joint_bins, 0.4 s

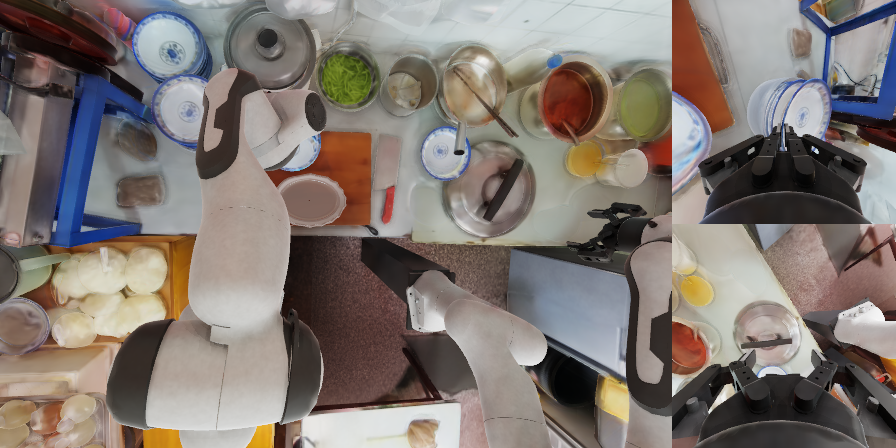R joints -22 -44 -14 -148 -10 104 51, 255 -508 350, -1 0 -100, -82 57 1, 85. L joints -42 10 35 -135 51 131 99, 510 359 160, 11 66 -75, 14 73 67, 5. Camera 318 185 969, -9 -14 -99, 2 -99 14

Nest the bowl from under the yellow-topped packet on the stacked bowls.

128 128 128 128 128 128 128 255 128 127 129 128 128 128 130 53
